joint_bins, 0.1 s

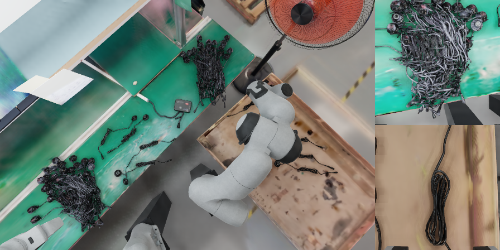R joints -67 47 -2 -106 22 153 -137, 230 -813 122, 15 2 -99, 99 7 15, 47. L joints 11 -37 18 -155 10 120 65, 307 397 453, 4 -3 -100, 0 -100 3, 78. Camera 226 -239 1246, 13 -10 -99, -59 -81 0

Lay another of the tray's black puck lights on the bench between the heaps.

128 133 130 129 130 132 128 156 128 128 128 128 128 128 128 255
